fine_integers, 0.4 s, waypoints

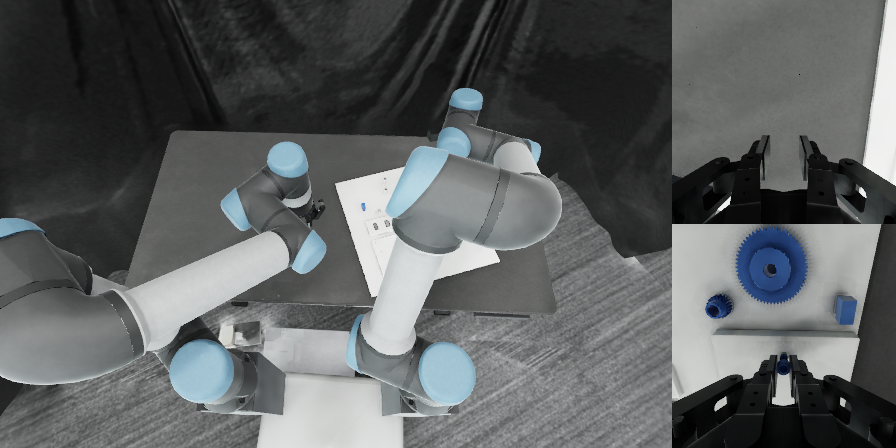R 547 -343 58, -22 -1 -97, 27 -96 -5, 11. L 372 71 138, 0 0 -100, 28 -96 0, 27. Camera -92 -42 1046, 46 2 -89, 1 -100 -2
54716,-34334,5773,-30719,-4307,3509,1116,37227,7071,13841,-31094,-4437,-79,2667

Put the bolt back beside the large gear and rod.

54831,-34295,5459,-30706,-4306,3475,0,37234,7068,13834,-31094,-4437,-78,2712
